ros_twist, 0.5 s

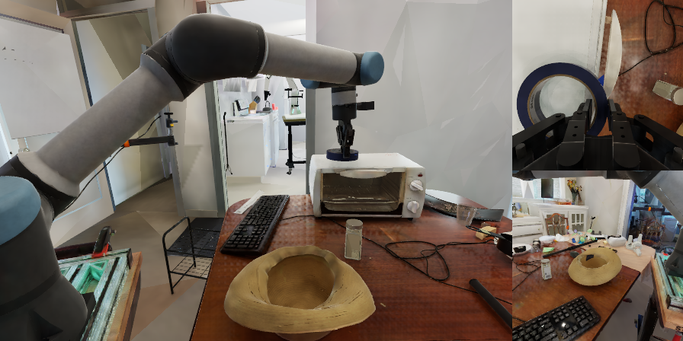R 763 369 261, 4 -6 -100, -29 -95 4, 19. Camera 269 -379 455, 23 93 -28, 97 -25 -5

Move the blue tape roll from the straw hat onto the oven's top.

twist: {linear: {x: -0.002, y: 0.021, z: 0.001}, angular: {x: 0.02, y: -0.01, z: 0.00}}
gripper: {position: 0.000}
